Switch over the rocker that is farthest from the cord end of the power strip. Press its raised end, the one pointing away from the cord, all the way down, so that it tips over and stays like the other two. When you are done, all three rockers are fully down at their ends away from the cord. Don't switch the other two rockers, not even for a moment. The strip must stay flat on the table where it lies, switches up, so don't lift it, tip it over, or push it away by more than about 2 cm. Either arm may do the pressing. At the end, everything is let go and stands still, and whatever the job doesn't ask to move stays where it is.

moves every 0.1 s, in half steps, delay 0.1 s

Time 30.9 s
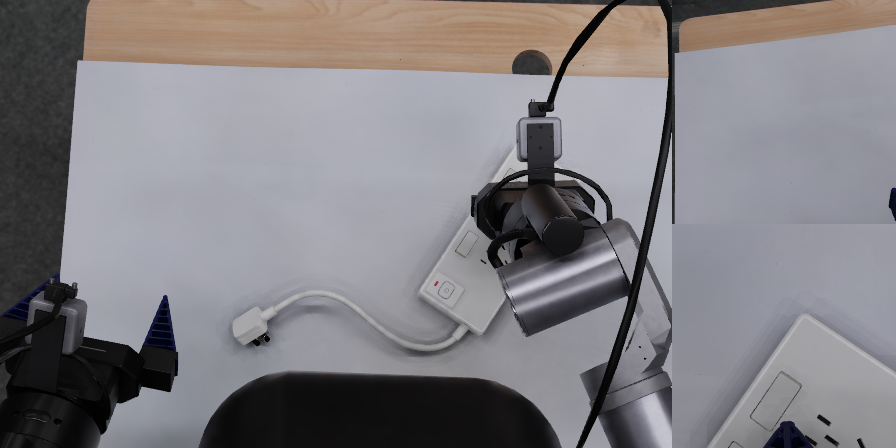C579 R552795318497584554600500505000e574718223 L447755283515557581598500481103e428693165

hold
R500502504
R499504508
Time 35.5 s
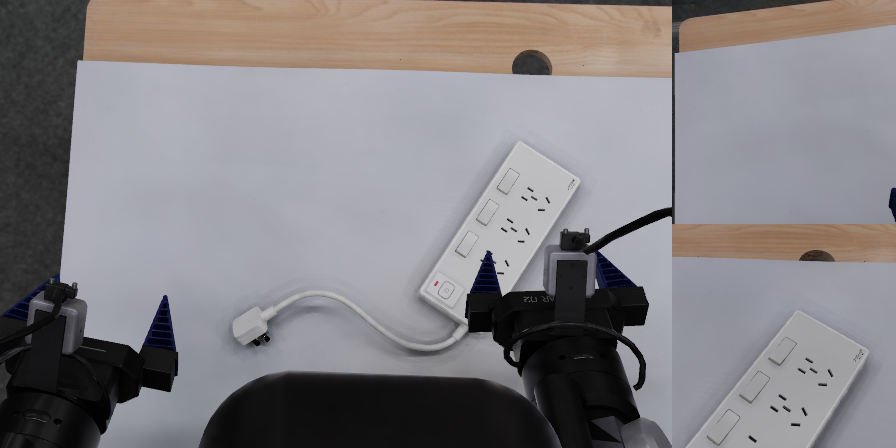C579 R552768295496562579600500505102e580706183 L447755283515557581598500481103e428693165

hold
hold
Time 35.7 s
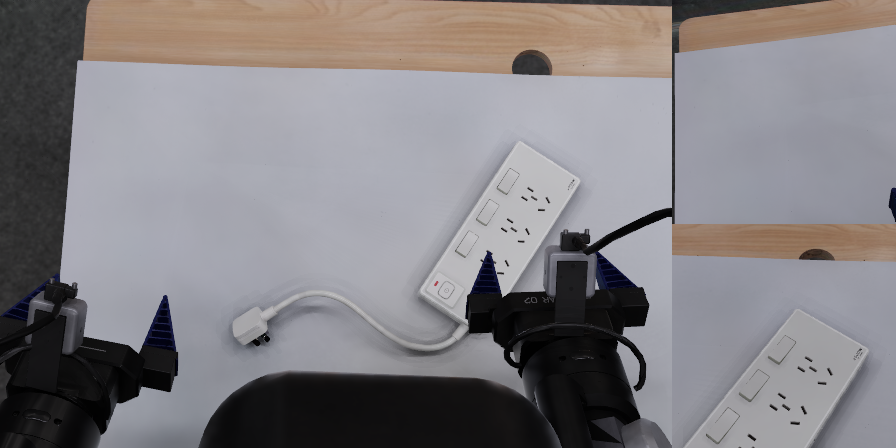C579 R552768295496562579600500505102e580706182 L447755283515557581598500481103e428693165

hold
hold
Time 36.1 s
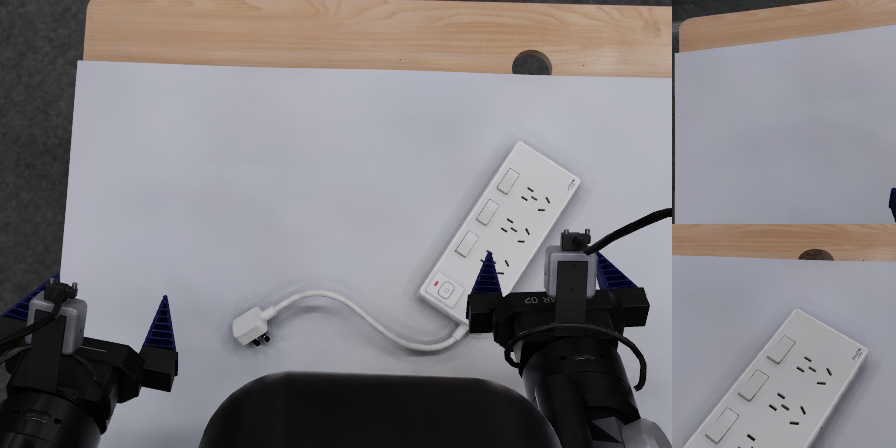C579 R552768295496562579600500505102e580706182 L447755283515557581598500481103e428693165

hold
hold
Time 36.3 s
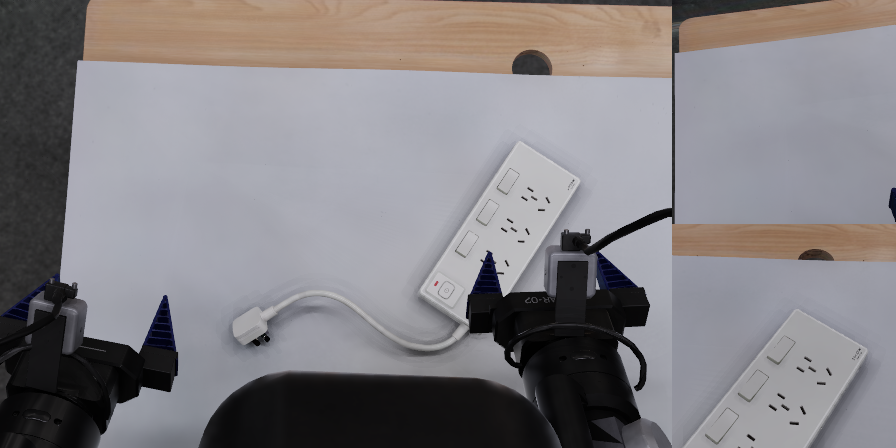C579 R552768295496562579600500505102e580706182 L447755283515557581598500481103e428693165

hold
hold
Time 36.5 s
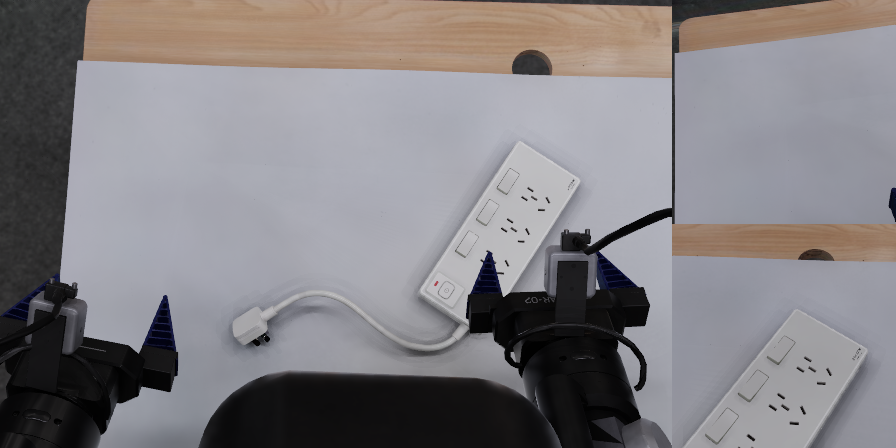C579 R552768295496562579600500505102e580706182 L447755283515557581598500481103e428693165

hold
hold
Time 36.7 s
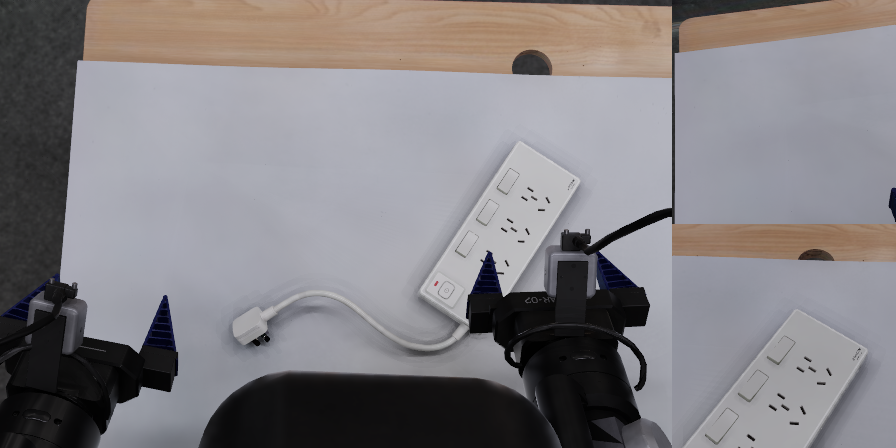C579 R552768295496562579600500505102e580706182 L447755283515557581598500481103e428693165

done
